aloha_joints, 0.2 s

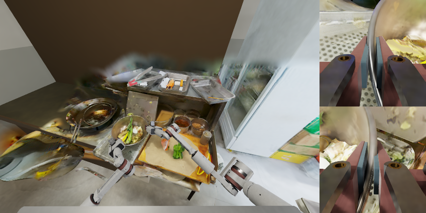R joints 137 -96 -135 -68 14 52 40, 695 101 122, 71 43 -56, 31 -90 -30, 6. L joints -82 -92 139 -114 62 90 -88, 565 315 126, 72 43 -55, 65 -69 32, 6. Torso joints 620. Base. Head 0 38. Camera 112 -1 787, 78 0 -62, 0 -100 0
[-1.437, -1.608, 2.425, -1.986, 1.085, 1.576, -1.537, 0.08, 2.389, -1.667, -2.362, -1.194, 0.237, 0.900, 0.691, 0.08, 0.620, 0.000, 0.000, 0.000, 0.000, 0.663]

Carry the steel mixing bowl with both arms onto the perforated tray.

[-1.433, -1.602, 2.420, -1.980, 1.083, 1.567, -1.547, 0.00, 2.388, -1.670, -2.365, -1.183, 0.233, 0.890, 0.693, 0.00, 0.620, 0.000, 0.000, 0.000, 0.000, 0.660]
